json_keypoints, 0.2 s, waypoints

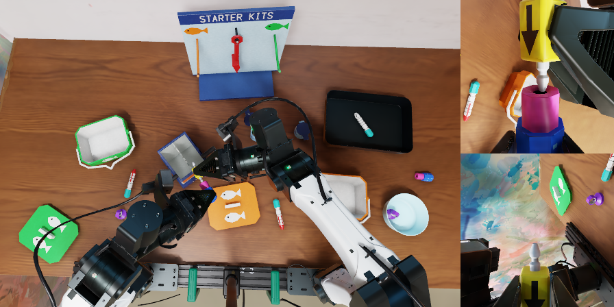R 261 77 248, -18 94 -30, 0 -31 -95, 15. L 202 59 255, 53 -67 -51, 36 -37 86, 23. Camera 145 6 874, 25 1 -97, 3 -100 0
{"right": {"points": [282.1, -35.2, 284.6, 260.6, 82.5, 265.0, 260.5, 71.6, 231.4]}, "left": {"points": [138.5, 139.5, 317.1, 210.2, 50.8, 273.9, 194.7, 67.1, 236.7]}}

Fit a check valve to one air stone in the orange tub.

{"right": {"points": [268.3, -42.8, 284.8, 246.8, 72.6, 257.8, 246.7, 66.4, 238.8]}, "left": {"points": [138.3, 139.6, 317.1, 205.8, 55.3, 263.9, 198.7, 62.8, 246.7]}}
